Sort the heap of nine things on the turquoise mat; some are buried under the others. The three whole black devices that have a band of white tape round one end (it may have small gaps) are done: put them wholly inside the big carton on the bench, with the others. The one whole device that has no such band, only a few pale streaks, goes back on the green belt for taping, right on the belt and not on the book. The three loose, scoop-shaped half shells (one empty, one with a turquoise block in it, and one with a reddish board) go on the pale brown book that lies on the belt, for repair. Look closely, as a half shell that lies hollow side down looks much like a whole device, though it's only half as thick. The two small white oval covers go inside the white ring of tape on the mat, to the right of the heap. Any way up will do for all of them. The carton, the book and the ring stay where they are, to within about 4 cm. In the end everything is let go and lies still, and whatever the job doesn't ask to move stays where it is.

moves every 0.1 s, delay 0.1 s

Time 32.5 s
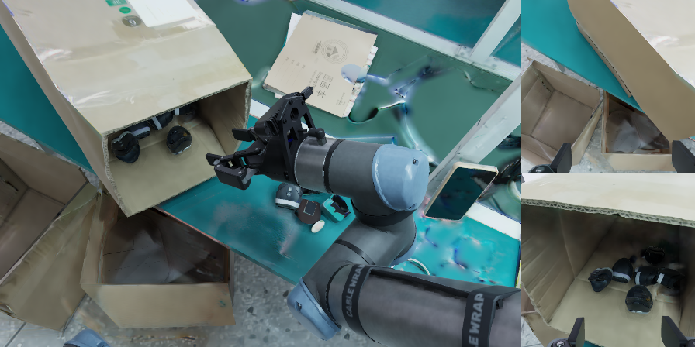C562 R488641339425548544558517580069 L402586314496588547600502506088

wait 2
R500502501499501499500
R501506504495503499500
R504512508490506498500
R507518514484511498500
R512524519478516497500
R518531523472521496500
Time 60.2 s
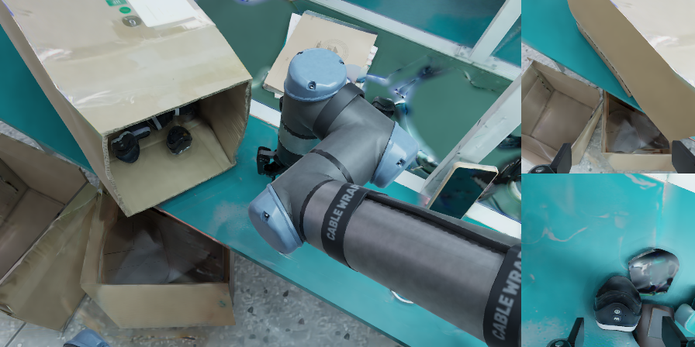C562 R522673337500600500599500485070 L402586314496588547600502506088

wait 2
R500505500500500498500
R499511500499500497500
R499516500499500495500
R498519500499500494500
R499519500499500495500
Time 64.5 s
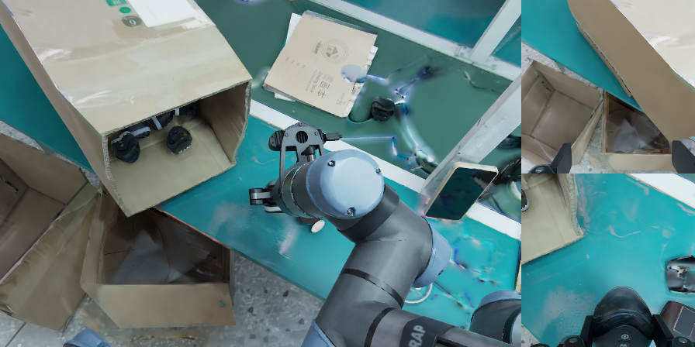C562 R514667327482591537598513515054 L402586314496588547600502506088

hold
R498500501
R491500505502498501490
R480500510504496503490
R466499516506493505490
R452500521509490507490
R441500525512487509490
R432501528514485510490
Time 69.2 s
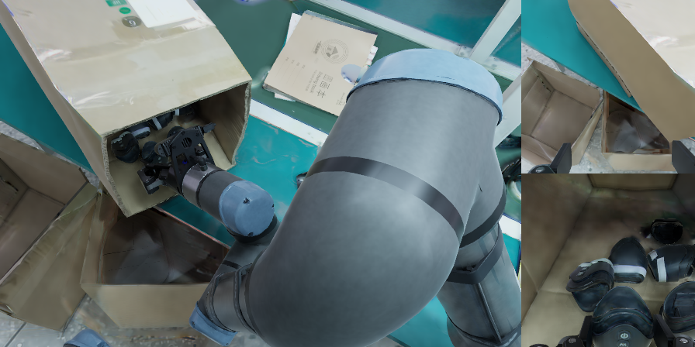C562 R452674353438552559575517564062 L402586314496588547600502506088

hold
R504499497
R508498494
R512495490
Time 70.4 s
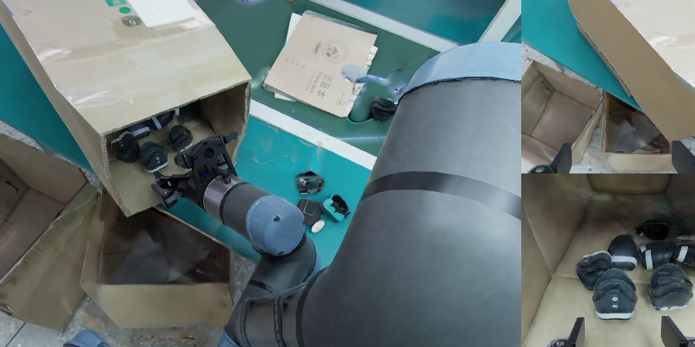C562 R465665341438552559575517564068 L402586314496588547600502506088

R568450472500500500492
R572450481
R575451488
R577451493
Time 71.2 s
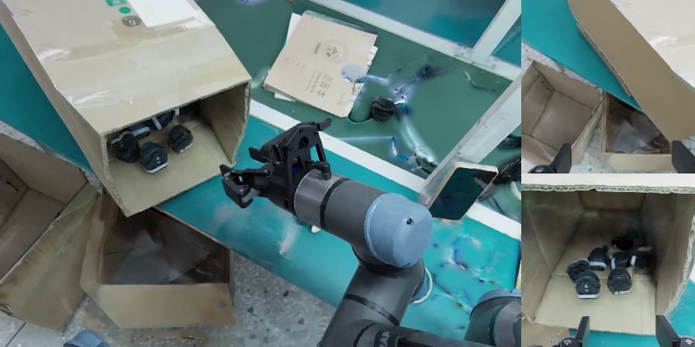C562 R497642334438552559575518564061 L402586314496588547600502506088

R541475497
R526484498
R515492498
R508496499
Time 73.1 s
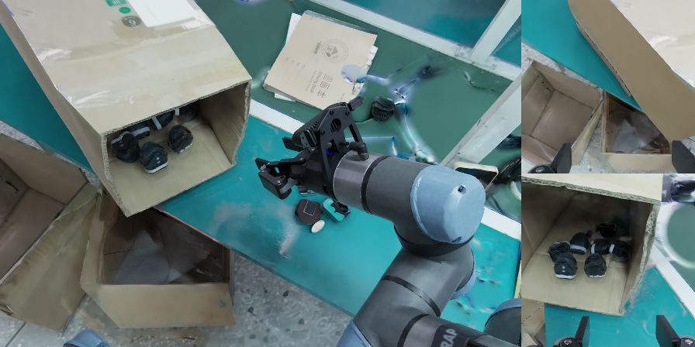C562 R509641336445562556573503569061 L402586314496588547600502506088

R515551525498478461500
R520553523495475459500
R525553521493472459500
R530551518490470460500
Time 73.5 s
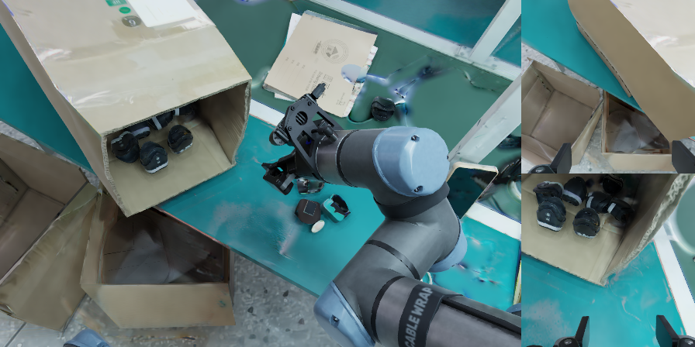C562 R513653342459579546557483580061 L402586314496588547600502506088

R534548514488468462500
R536544510485467466500
R538539506484468469500
R538534502482469473500
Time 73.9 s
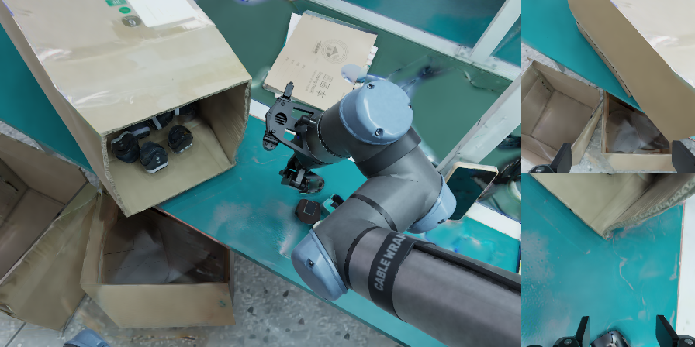C562 R520665346478593530528477593061 L402586314496588547600502506088

R537528499482471477500
R534523497482473481500
R530518496484477485500
R525513496486481489500
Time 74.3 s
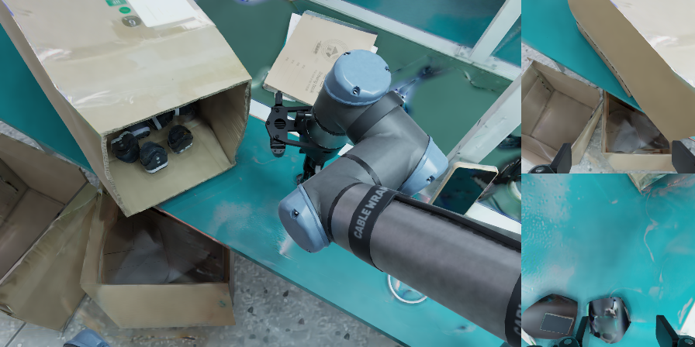C562 R529673346492599511500489599061 L402586314496588547600502506088

R518509497490486492500
R512505498493491495500
R507503499496495497500
R503501500498498499500
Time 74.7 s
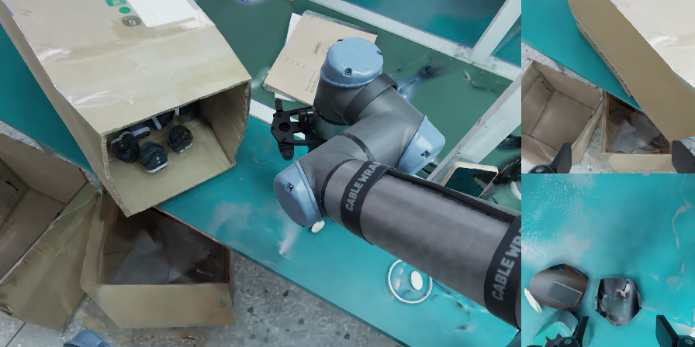C562 R534675345499600501486499599061 L402586314496588547600502506088

hold
hold
hold
hold
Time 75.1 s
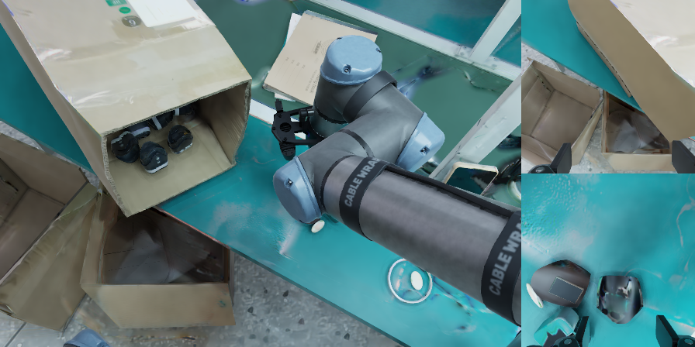C562 R534675345500600500485500599061 L402586314496588547600502506088

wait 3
R500505500
R500511500499501499500
R501516500498501499500
R501519499497501499500
R502521500496502499500
R501521500496502499500
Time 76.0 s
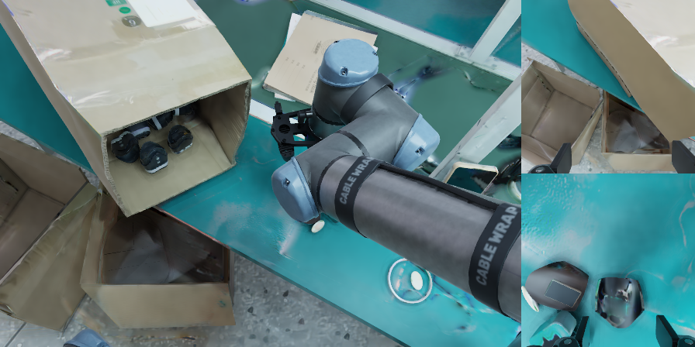C562 R534678345500600499486501599061 L402586314496588547600502506088

R501520500497502500500
R501519500
R501517500
R501516499
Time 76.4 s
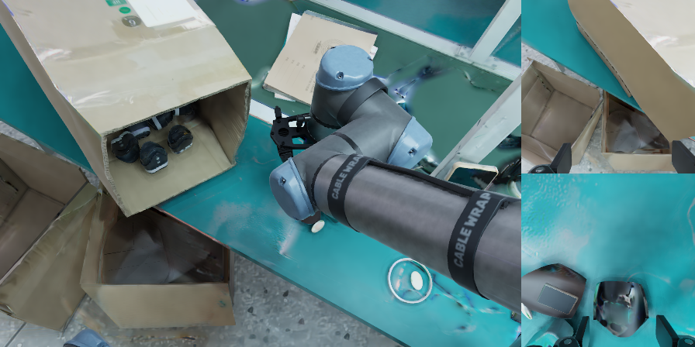C562 R535683345500600496488504599061 L402586314496588547600502506088

R501514499
R500512499
R500508499499500499460
R500505499499500499460
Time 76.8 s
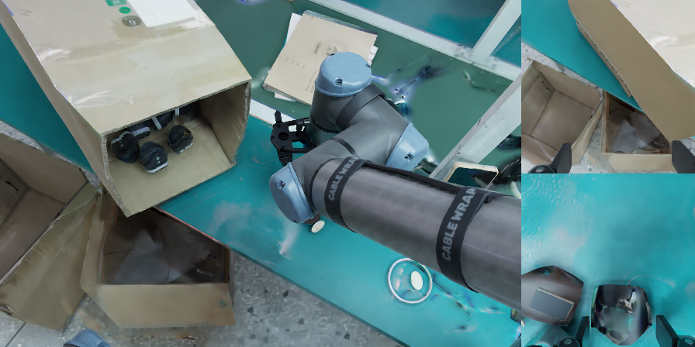C562 R535686345500600496488504599061 L402586314496588547600502506088

R500503499499500499460
hold
R500501499500500500460
R500501499500500500460
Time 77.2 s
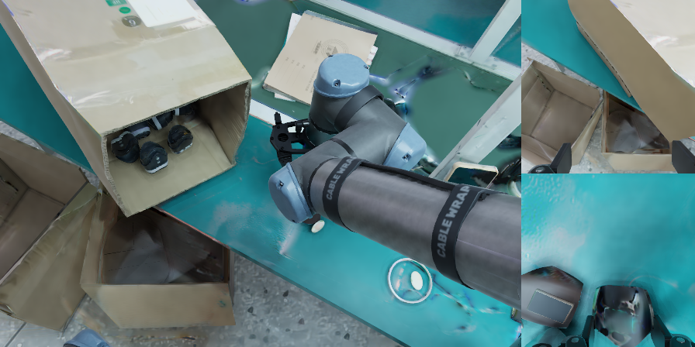C562 R535687345501600495488505599052 L402586314496588547600502506088

R500501499500500500460
hold
R500493499
R500486499
R500475499
R499464500
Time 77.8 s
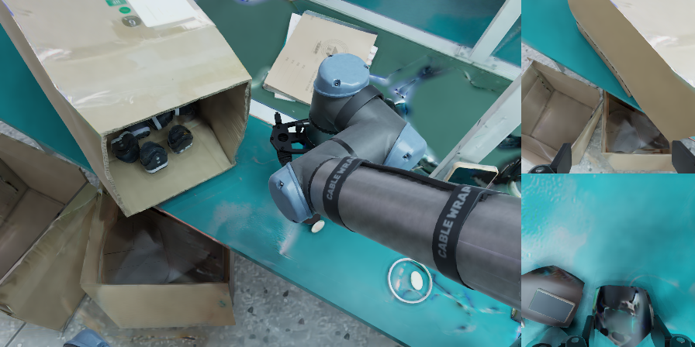C562 R535687344501600495488506599052 L402586314496588547600502506088

R499462500
R500462500
R500471500
R500480500
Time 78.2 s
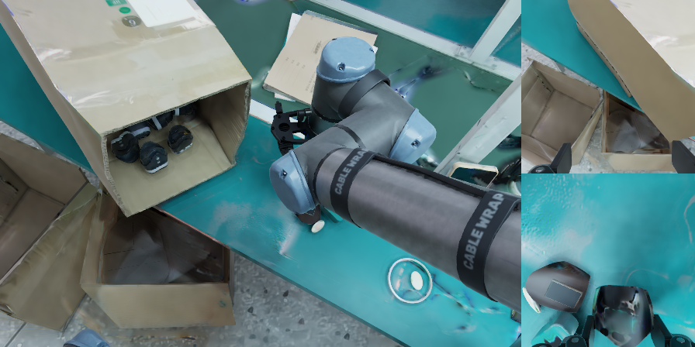C562 R535678344501600495488506599052 L402586314496588547600502506088

R500488500
R500494500
R500497500
hold
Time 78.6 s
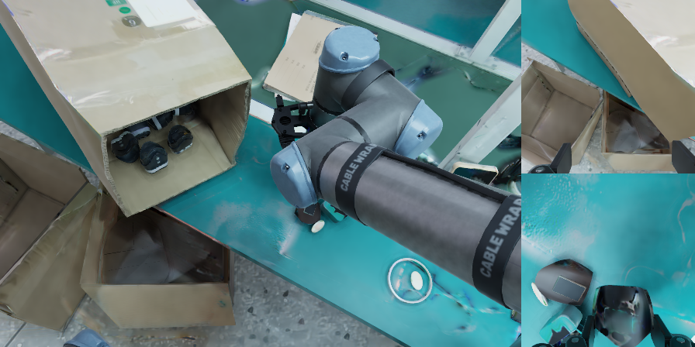C562 R535674344501600495488505599052 L402586314496588547600502506088

hold
hold
R500502500
R500502500
R500502500
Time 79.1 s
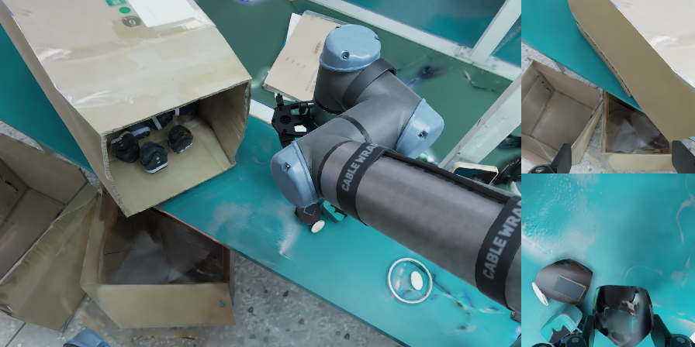C562 R535674345501600495488505599052 L402586314496588547600502506088

R500502500
hold
hold
hold
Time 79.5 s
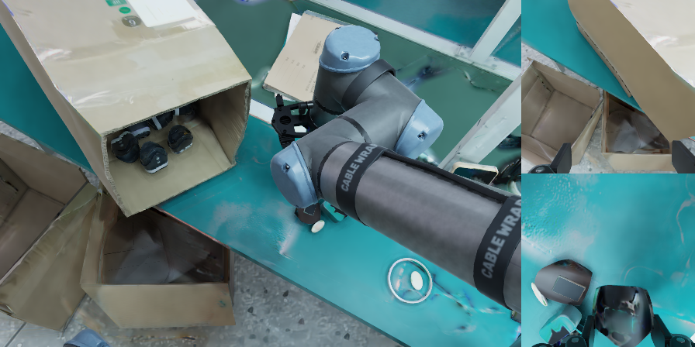C562 R535674345501600495488505599052 L402586314496588547600502506088

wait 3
R499499504
R498497517
R497495537501502500490
R497494560501503500490
R499493583502505501490
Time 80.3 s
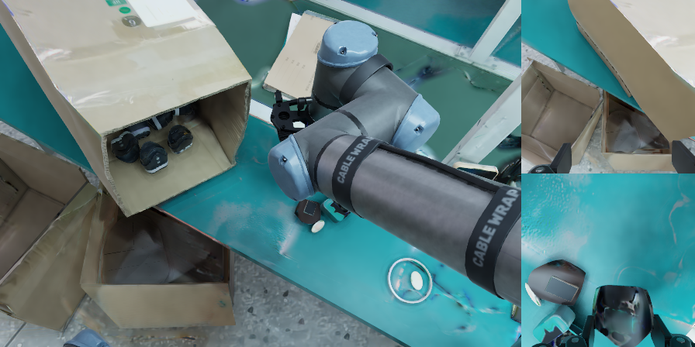C562 R534674348501600495488505599052 L402586314496588547600502506088

R503495604502506501490
R510498620502507501490
R519502630502508500490
R518503602502507500490
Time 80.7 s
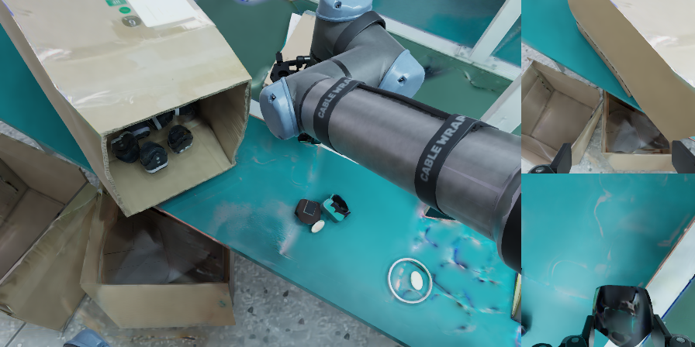C562 R535673371500600496493504600052 L402586314496588547600502506088

R527507603502507500490
R534511602502507500490
R543515605502507500490
R549519603502507500490
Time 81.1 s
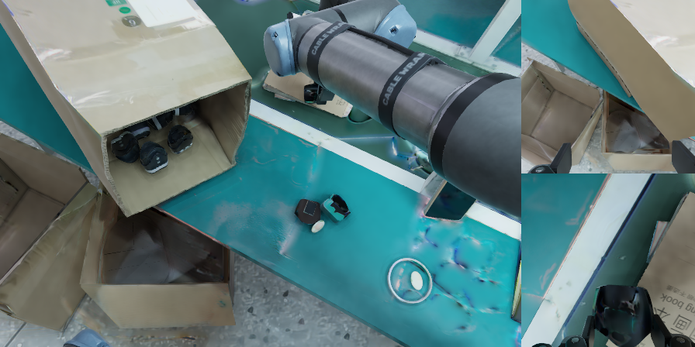C562 R541674397500600498499502600052 L402586314496588547600502506088

R551520593502507500490
R547519576501506500490
R537515556501504500490
R526511535
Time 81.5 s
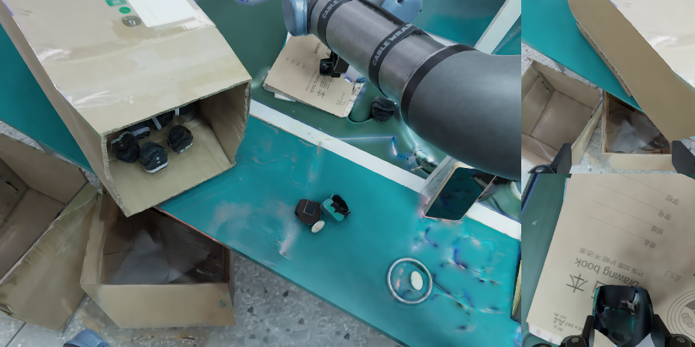C562 R553678420500600500505501600052 L402586314496588547600502506088

R516507520
R509504510
R504502505
R502501502
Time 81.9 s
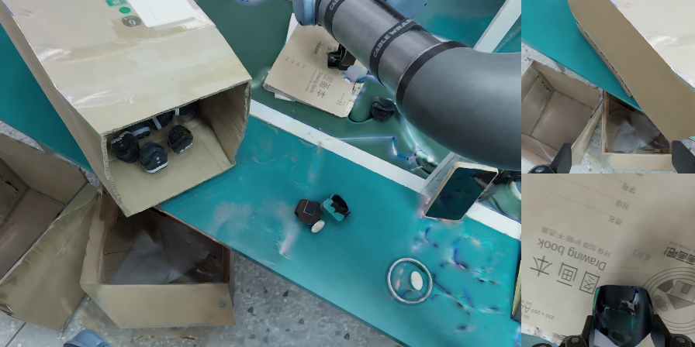C562 R558680426500600500506500600052 L402586314496588547600502506088

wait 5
R500502500
R500505500
R500508500
R500511500
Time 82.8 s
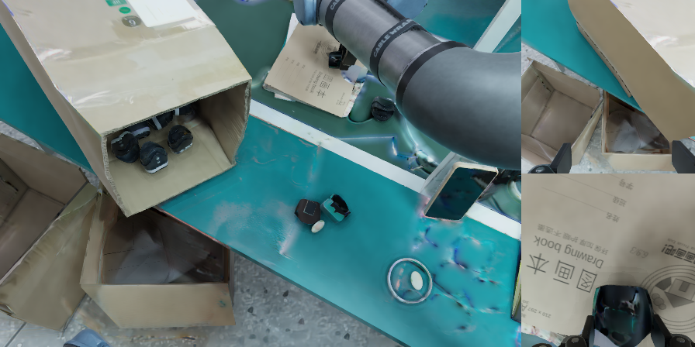C562 R558681426500600500506500600052 L402586314496588547600502506088

R500511500
R500510500
R499508500500500500514
R499505500500500500514
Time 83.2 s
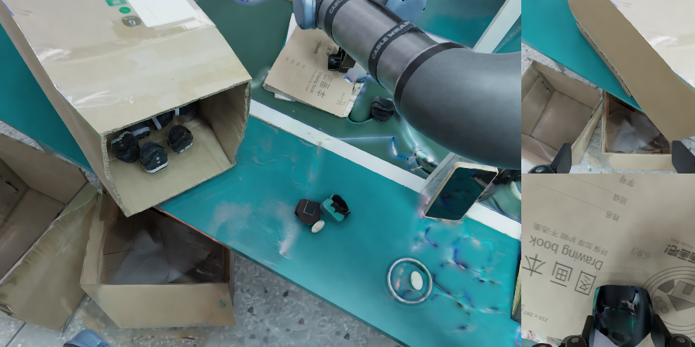C562 R558683426500600500506500600052 L402586314496588547600502506088

R499503500500500500514
R499502500500500500514
R499501500500500500513
hold
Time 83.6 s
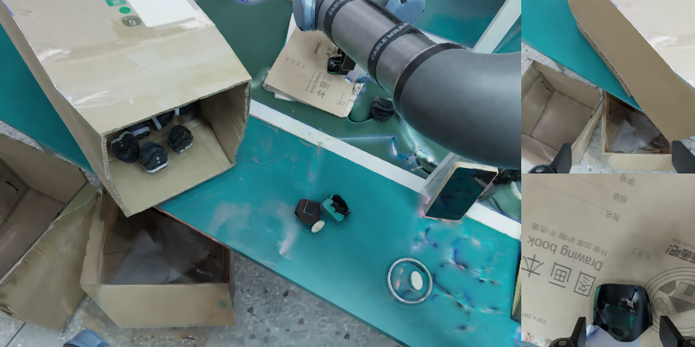C562 R558684426500600500506500600066 L402586314496588547600502506088

R500489500500500500511
R500476500500500500511
R500454500500500500511
R500433501500500500511
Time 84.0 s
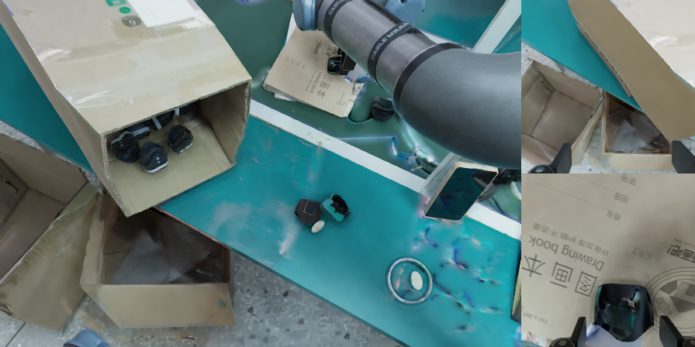C562 R558683426500600499506501600070 L402586314496588547600502506088

R500428501
R500430500
R500447500
R500464500
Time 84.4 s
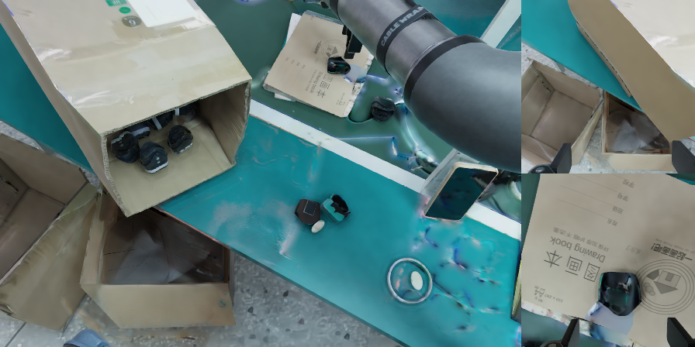C562 R558666426500600499506501600077 L402586314496588547600502506088

R500478500
R500487500
R500492500
R500494501
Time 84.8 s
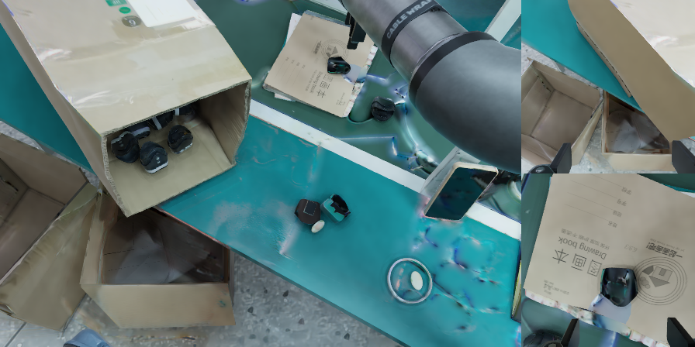C562 R558662426500600499506501600077 L402586314496588547600502506088

R500497501
hold
hold
hold
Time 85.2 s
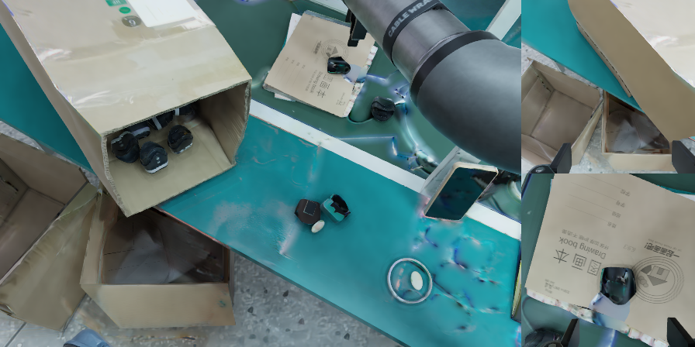C562 R558660426500600500506500600077 L402586314496588547600502506088

hold
hold
hold
hold
R500502499
R500502499
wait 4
R498499498
R492498493501501500500
R483496485
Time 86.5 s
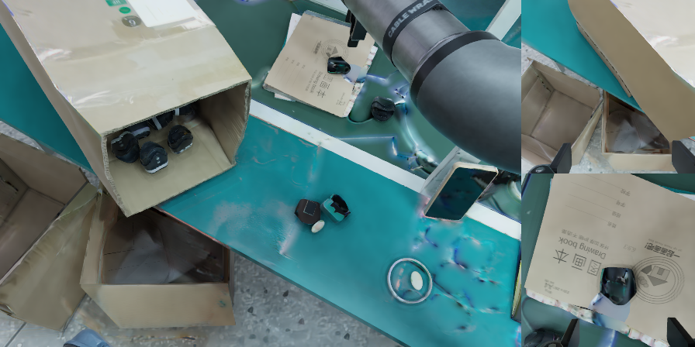C562 R558661426500600499506501600077 L402586314496588547600502506088

R473491474503502500500
R463488462505502501500
R455487449506503501500
R449486435507504502500
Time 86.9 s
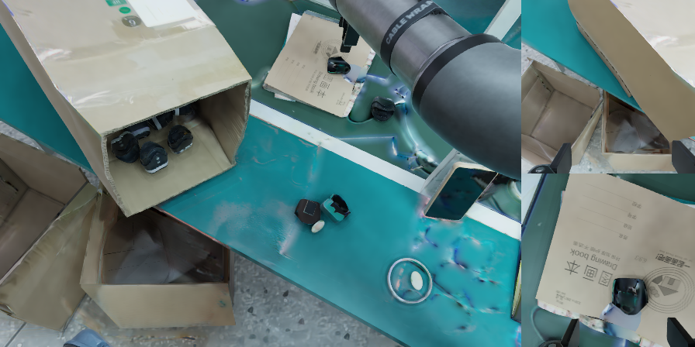C562 R552660421500600501508499600077 L402586314496588547600502506088

R446488422507505502500
R447490409508505503500
R450493398508505504500
R456498389508505505500
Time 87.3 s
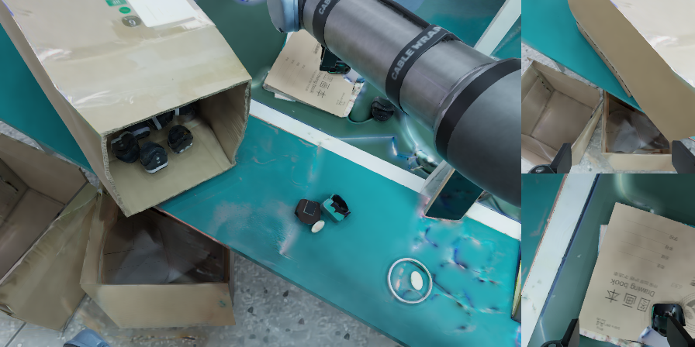C562 R539658404499600507511493599077 L402586314496588547600502506088

R464503382508506506500
R473508377508506506500
R483513376507506507500
R493518377507506507500
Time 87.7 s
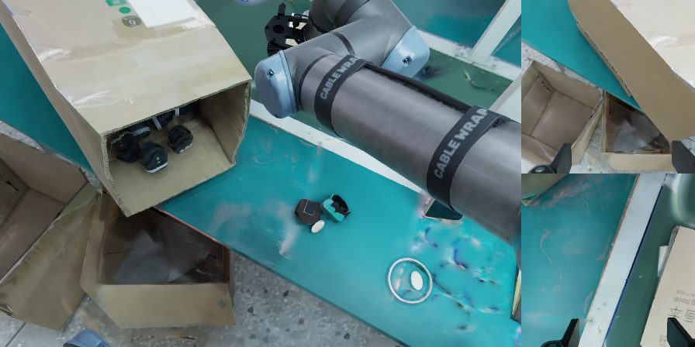C562 R528659372495599514517487598077 L402586314496588547600502506088

R502522382506505507500
R509525389505505508500
R514526399505504507500
R517526412504504507500
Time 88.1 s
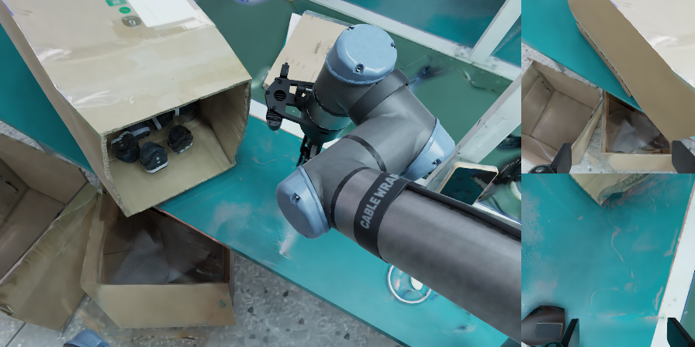C562 R527663348490598519522484596077 L402586314496588547600502506088

R518524426503503506500
R517521441502503505500
R513515458502502504500
R509510473501501503500
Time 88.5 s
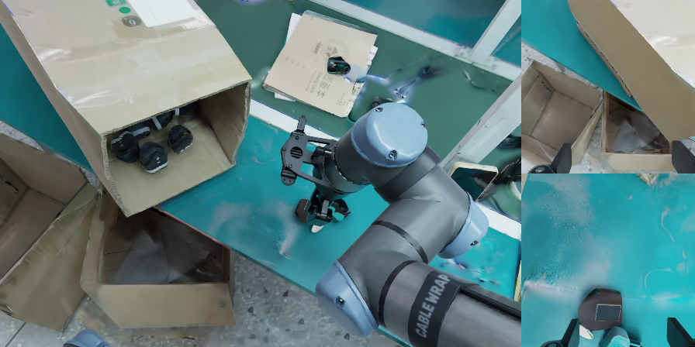C562 R531669329486597522525482595077 L402586314496588547600502506088

R505505485
R502502493
R501500497
hold
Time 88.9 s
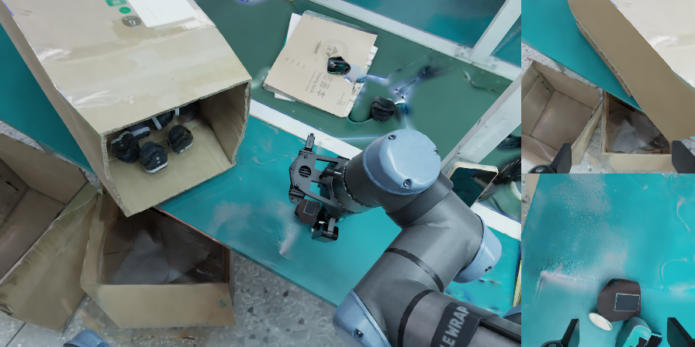C562 R533671324485596522526482595077 L402586314496588547600502506088

hold
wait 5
R499505501498500498500
R498510503495500496500
R497515504493500495500
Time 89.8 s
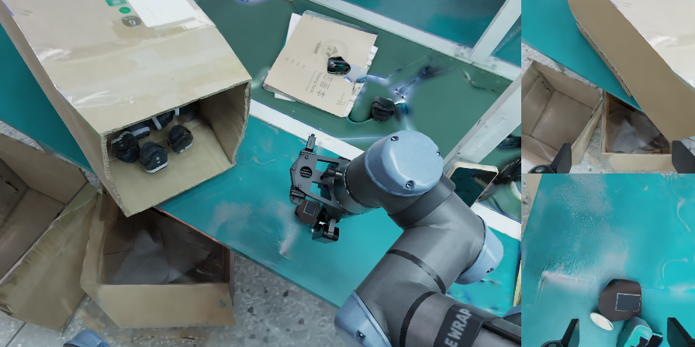C562 R533671323485596522526482595077 L402586314496588547600502506088

R497519505491500493500
R496521506490500493500
R496522506490500493500
R496522506490500492500
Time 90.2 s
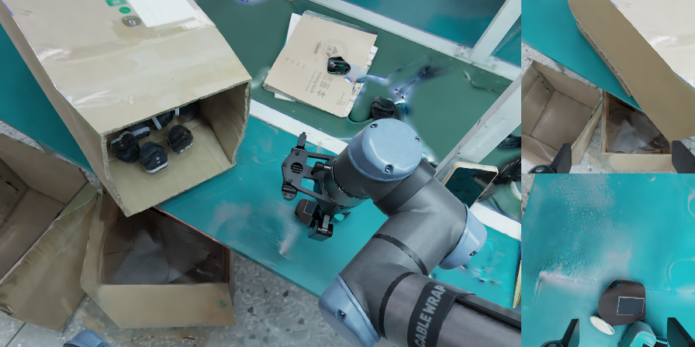C562 R532675324489598516525487596077 L402586314496588547600502506088

R497522506489500492500
R497522506489500492500
R497522506489500493500
R497521505491501494500
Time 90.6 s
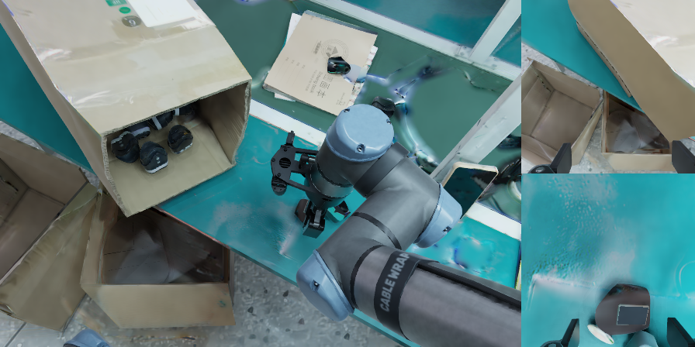C562 R531680326495600507525494597077 L402586314496588547600502506088

R498519504493501495500
R499518502496500497500
R499516501497500498500
R500514501
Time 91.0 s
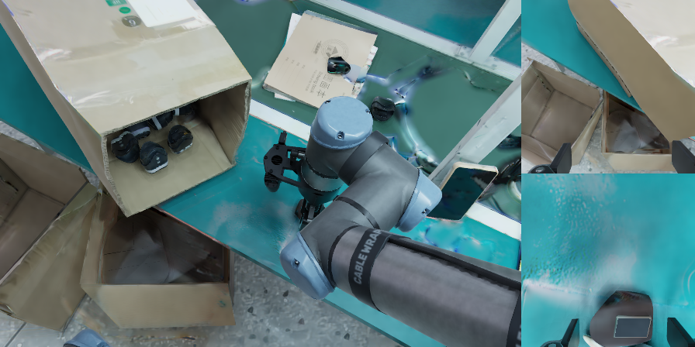C562 R530685327499600501525499597077 L402586314496588547600502506088

R500512501
R500509501
R500506500
R500504500500500500460
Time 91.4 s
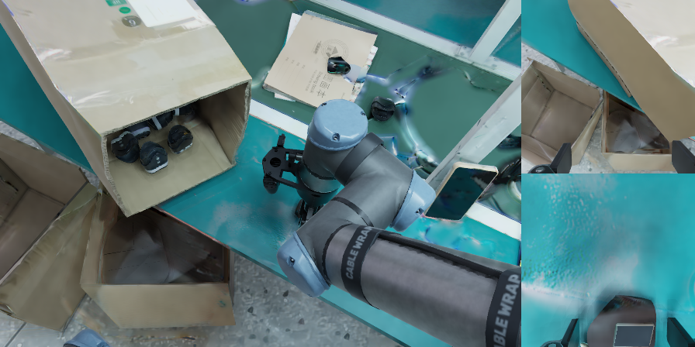C562 R530688327500600500525500597077 L402586314496588547600502506088

R500503500500500500460
R500502499500500500460
hold
R500501499500500499460
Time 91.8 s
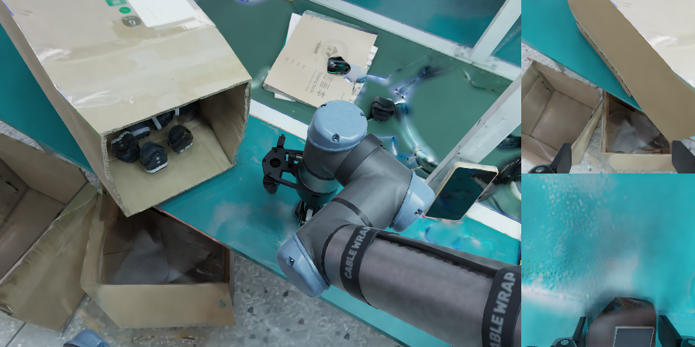C562 R530688327499600500525500597060 L402586314496588547600502506088

R500501500500500499460
R500501500500500499460
R500501499500500500460
R497497502
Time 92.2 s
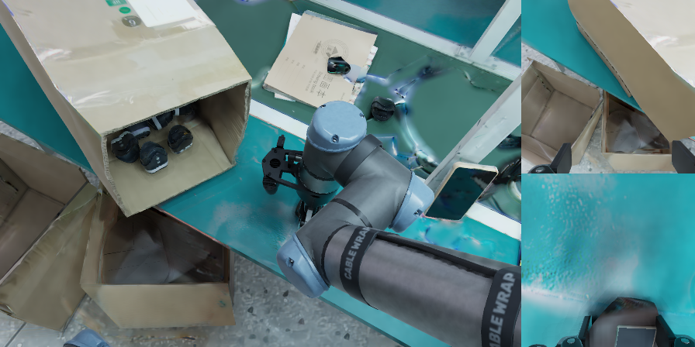C562 R530688327500600500525500597057 L402586314496588547600502506088

R494492504
R493477505
R494463504
R495442503
R497426502
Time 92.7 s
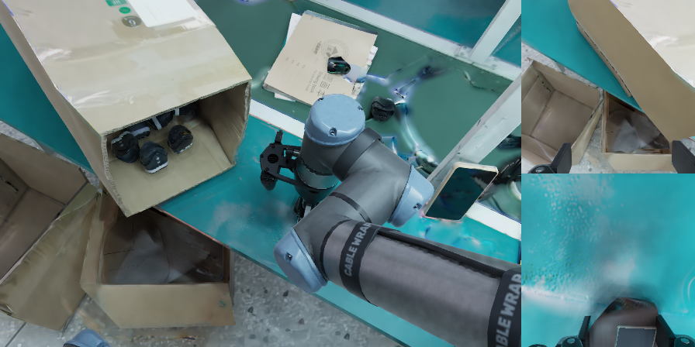C562 R529684328500600500525500597057 L402586314496588547600502506088

R498424501
R499428500
R500447500
R500465500
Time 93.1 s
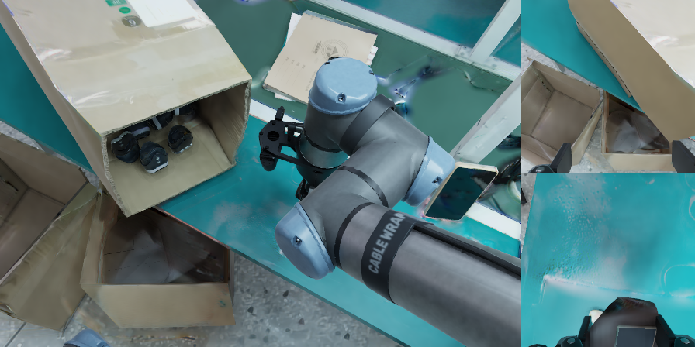C562 R529668329500600500525500597057 L402586314496588547600502506088

R500480500
R500489500
R500494500
R500496500
